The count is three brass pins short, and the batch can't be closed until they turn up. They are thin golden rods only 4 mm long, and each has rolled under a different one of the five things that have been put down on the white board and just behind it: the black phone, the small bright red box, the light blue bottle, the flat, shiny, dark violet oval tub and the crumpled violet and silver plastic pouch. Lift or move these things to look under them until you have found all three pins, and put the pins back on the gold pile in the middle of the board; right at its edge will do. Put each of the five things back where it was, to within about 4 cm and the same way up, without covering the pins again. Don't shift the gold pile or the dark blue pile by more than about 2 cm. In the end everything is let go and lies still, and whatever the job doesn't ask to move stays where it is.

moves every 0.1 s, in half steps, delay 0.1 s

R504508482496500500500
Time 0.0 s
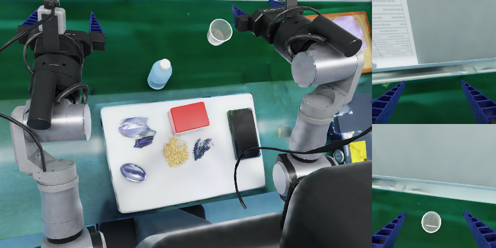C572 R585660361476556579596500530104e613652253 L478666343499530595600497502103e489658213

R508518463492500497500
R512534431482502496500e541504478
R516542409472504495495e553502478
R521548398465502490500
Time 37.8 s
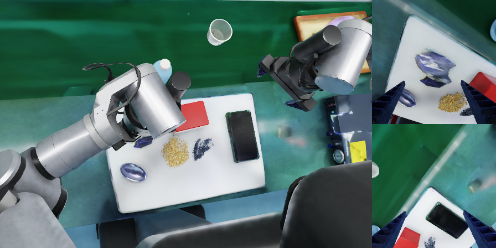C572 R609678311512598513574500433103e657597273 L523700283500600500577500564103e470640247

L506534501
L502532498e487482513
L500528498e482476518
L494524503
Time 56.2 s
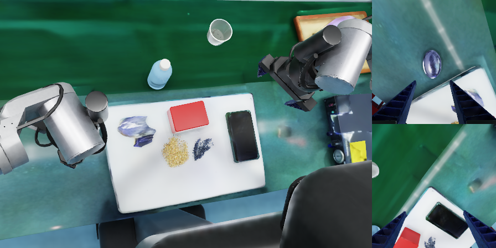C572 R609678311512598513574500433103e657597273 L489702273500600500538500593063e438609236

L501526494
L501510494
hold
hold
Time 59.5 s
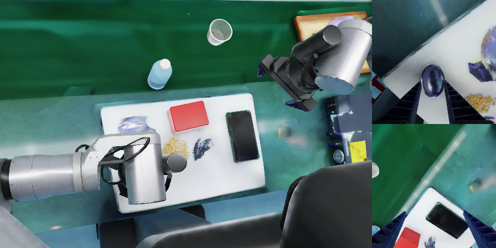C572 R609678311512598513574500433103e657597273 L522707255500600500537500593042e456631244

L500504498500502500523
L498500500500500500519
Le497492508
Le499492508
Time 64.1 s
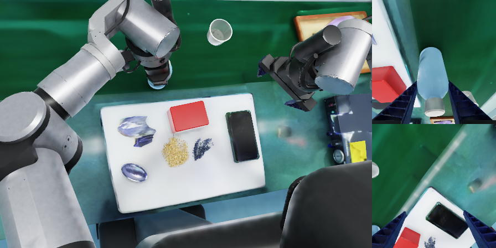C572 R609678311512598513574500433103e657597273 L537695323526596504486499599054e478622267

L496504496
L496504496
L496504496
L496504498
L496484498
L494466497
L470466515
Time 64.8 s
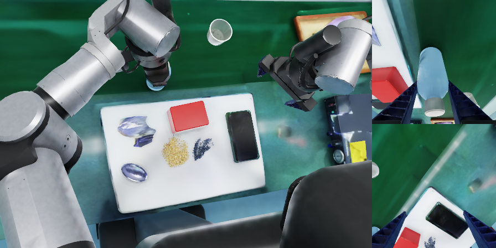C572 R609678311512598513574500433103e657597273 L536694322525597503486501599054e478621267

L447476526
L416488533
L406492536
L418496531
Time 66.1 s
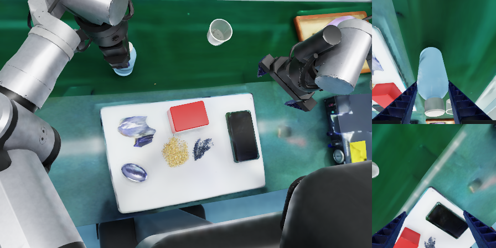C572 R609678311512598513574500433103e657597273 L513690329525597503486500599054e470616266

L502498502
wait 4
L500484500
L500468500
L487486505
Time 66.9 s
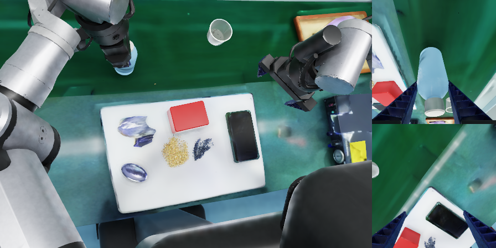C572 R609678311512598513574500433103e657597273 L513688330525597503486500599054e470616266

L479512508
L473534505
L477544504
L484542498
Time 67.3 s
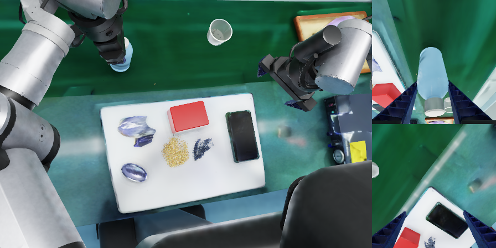C572 R609678311512598513574500433103e657597273 L510690332526597504486499599054e470615267

L492534495
L496518496500500500530
L496508496500500500530
L496504498500500502525
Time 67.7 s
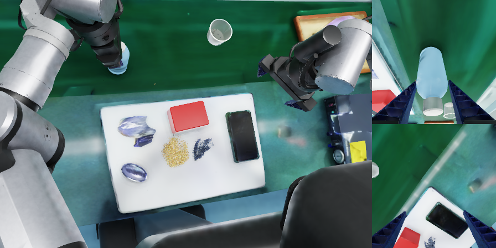C572 R609678311512598513574500433103e657597273 L509695332526596504486500599068e472617266

L496504498498500502506
L498504498
L498504496
L498502496
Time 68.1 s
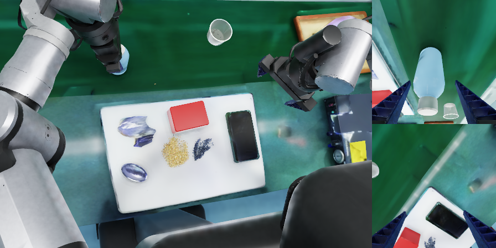C572 R609678311512598513574500433103e657597273 L509695332526597504486500599083e472617267

L498502498
L496504498
hold
hold
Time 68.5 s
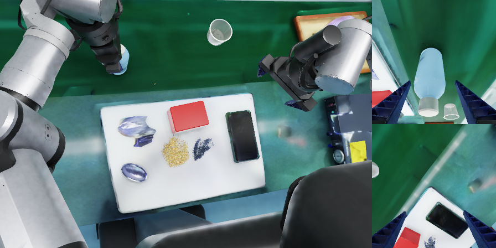C572 R609678311512598513574500433103e657597273 L508695331525597504486500599083e472617266

hold
L500478500
L500456500
L504420504
L506398505
L526418499504500500460
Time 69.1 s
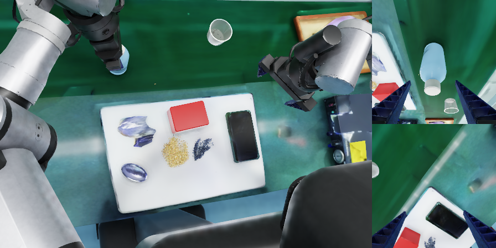C572 R609678311512598513574500433103e657597273 L508685330525597502486502599083e469614267

L543450489504498500460
L569498473502496504460
L582534465499494508466
L598560454497496508479
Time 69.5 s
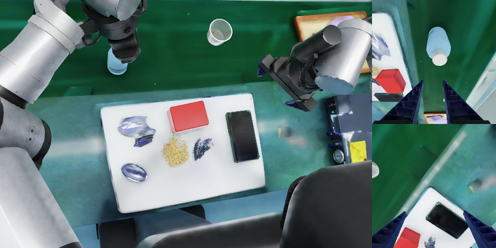C572 R609678311512598513574500433103e657597273 L519678327522597504481500598030e469613267

L593564460499494510492
L570584467499496506500e551556494
L547602479e546562485
L519596488
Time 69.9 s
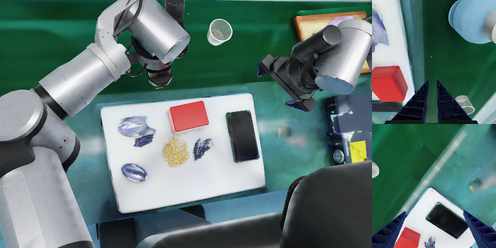C572 R609678311512598513574500433103e657597273 L536694320517598505478499598016e478621267

L505580494
L496560500
L498548500
L500524502
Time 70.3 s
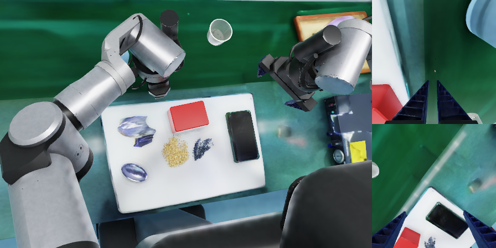C572 R609678311512598513574500433103e657597273 L537710319517598504478500598016e483628264

L498508500
hold
hold
L496506502
L490514503
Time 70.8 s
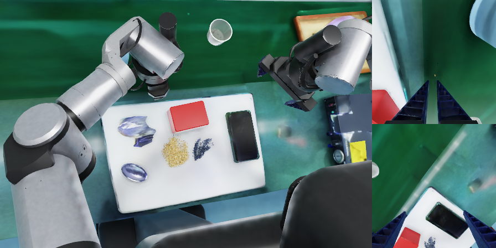C572 R609678311512598513574500433103e657597273 L537712319517598504478500598016e484629264

L492514501
L498510500
L502504498
hold
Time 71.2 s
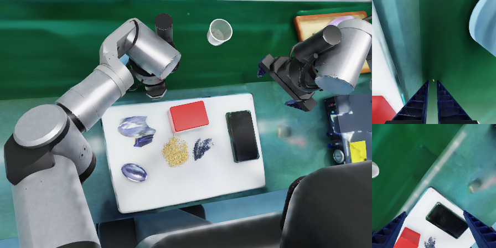C572 R609678311512598513574500433103e657597273 L536714319517598504478500597016e484630264

hold
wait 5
L500504498500500500484
L500506498500500500484
L498506500500500502495
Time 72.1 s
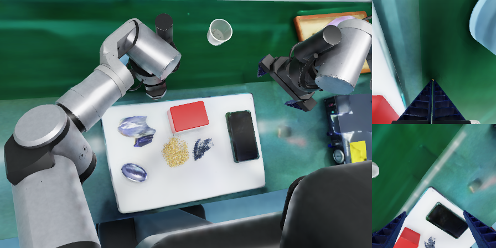C572 R609678311512598513574500433103e657597273 L536714319517598504478500597003e484630264

L498504500
L498504498
L496504498
L496504498
L496504498
L496504498
L496504498
L496486496
L497468494
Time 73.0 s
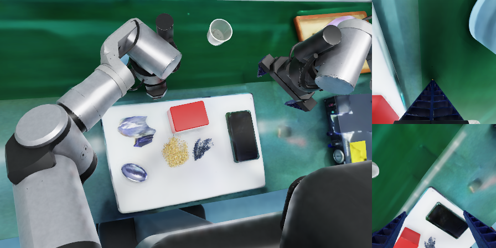C572 R609678311512598513574500433103e657597273 L536713319517598504478500597001e484629264

L497456473500500502499
L495452453
L492454427500502504499
L490452412499502508499
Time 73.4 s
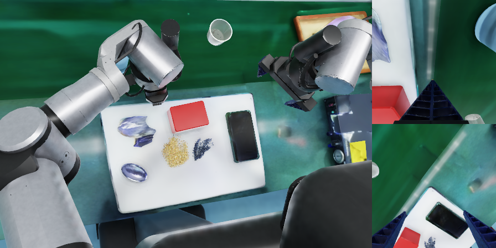C572 R609678311512598513574500433103e657597273 L534706311514599503476500597001e477629262

L501460403499504508499
L507468400499504508499e479516476
L527486398497504508499e502522482
L543500404497502508499
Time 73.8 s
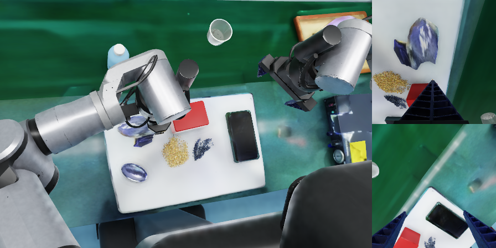C572 R609678311512598513574500433103e657597273 L534699291508600502476500597001e470631257

L554516409497504508499
L560524416499502508499
L550524431499502506499
L540522446498504504499e535500514
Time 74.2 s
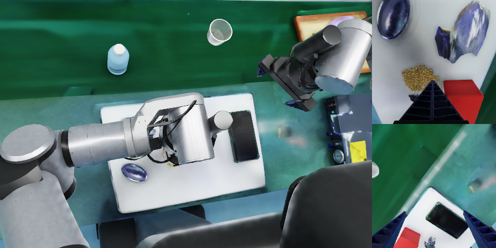C572 R609678311512598513574500433103e657597273 L545702273502600501477499597001e478636256

L519526474e516488518
L504526496
L498516502
L498504502
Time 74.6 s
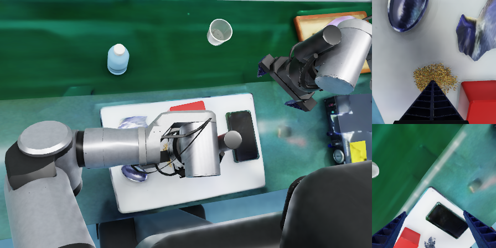C572 R609678311512598513574500433103e657597273 L549707268500600500478500597001e481636257

hold
hold
L500498502500500500514
L500498500500500500510
L500498502500500500506
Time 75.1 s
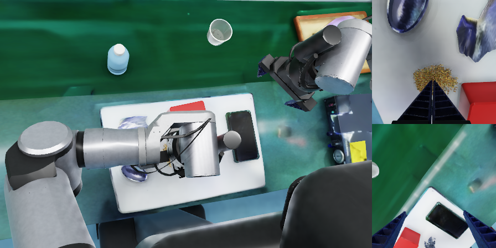C572 R609678311512598513574500433103e657597273 L549707268500600500478500598008e481636257

Le501490510
Le501490510
hold
hold
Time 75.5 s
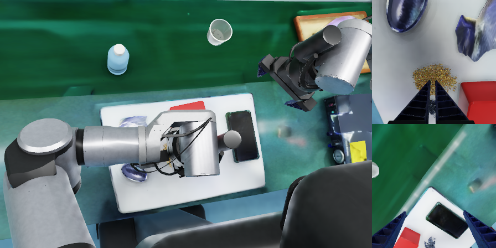C572 R609678311512598513574500433103e657597273 L549707268500600500478500598011e481635258

hold
L500476500
L498454500
L477434528502500496540
L453426547503502492540e437438521
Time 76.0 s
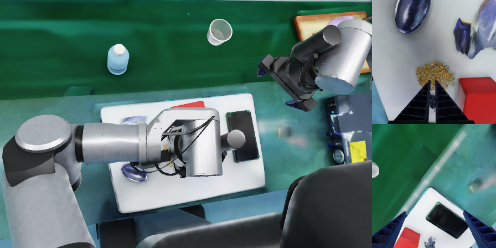C572 R609678311512598513574500433103e657597273 L547701269500600499478501598018e479632260

L432428567503502490540e416426513
L425430574505504490539
L423436582505500489527
L426440584503502488511
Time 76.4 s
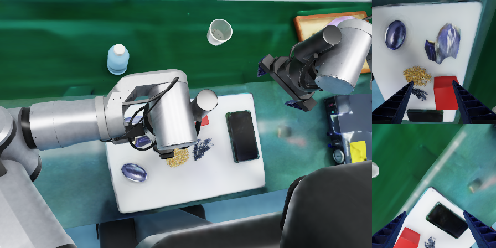C572 R609678311512598513574500433103e657597273 L532687282506600501481501598077e464620261

L429450597503500488500
L436456606504500486500
L443470614503500488500
L450480621503500488500
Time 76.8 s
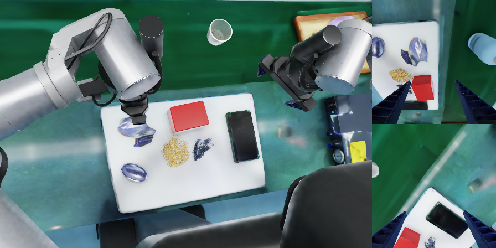C572 R609678311512598513574500433103e657597273 L518678301515599502485501599083e456611258

L461488620504500486500
L467492621504498486500
L476494594501498490500
L482494568501496494500
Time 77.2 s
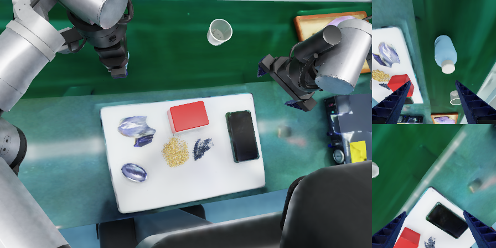C572 R609678311512598513574500433103e657597273 L510676325524597503487500599083e461609264

L492496535
L499496512
L504496504
L506496503
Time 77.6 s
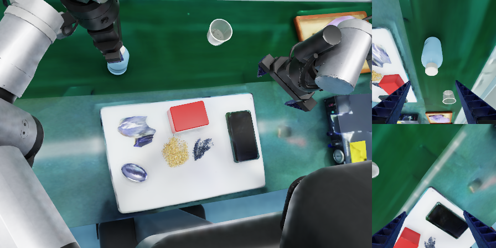C572 R609678311512598513574500433103e657597273 L508676331525597503486500599083e466608267

L506494503
L504496502
hold
hold
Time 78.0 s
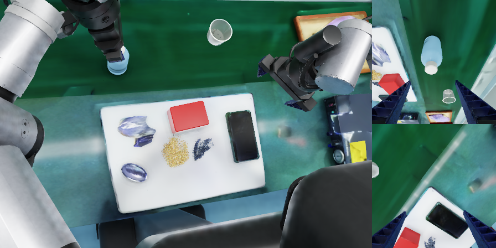C572 R609678311512598513574500433103e657597273 L508676331525597504486500599083e466608267

hold
L500518498
L500538498
L497554494
L497558494
L496560496
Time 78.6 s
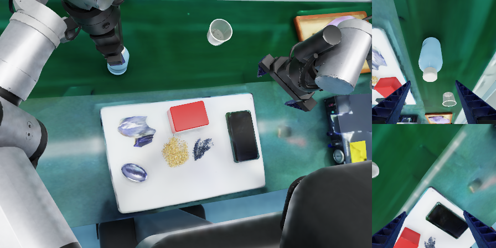C572 R609678311512598513574500433103e657597273 L509683331526596504486499599083e467611267

L496560496
L494552495
L495544493
L494526495500500502460
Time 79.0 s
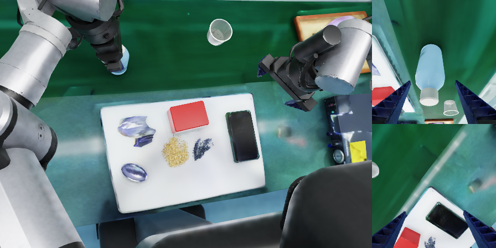C572 R609678311512598513574500433103e657597273 L509693331526596504486500599083e470615267

L496512496500500502460
L498506498500500500460
L496506496498500500460
L496506496498500500460
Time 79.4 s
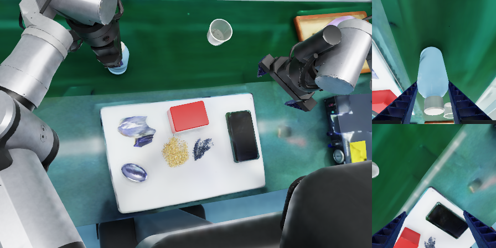C572 R609678311512598513574500433103e657597273 L509695331526597504486499599054e470616266

L496506496498500502460
L496506496
L496506496
L496506496
